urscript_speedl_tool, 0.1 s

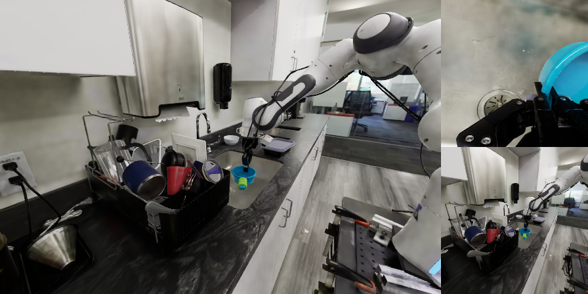R 130 408 797, -6 99 -10, -38 -11 -92, 7. Camera 441, 0 34 94, 100 0 0

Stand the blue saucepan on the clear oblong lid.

speedl(in_tool([0.027, 0.028, -0.181, -0.03, -0.01, -0.01]), a=5)
rq_move(255)
